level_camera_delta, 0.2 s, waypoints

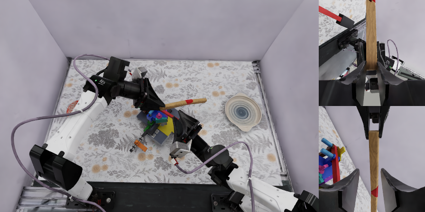R 62 636 281, -71 -19 68, 47 -84 26, 36. L 1 603 313, 87 49 2, 47 -86 20, 17. Camera 909, 0 89 46, 100 0 0

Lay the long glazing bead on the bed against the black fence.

R500500500500500500499 L502506501500493501487
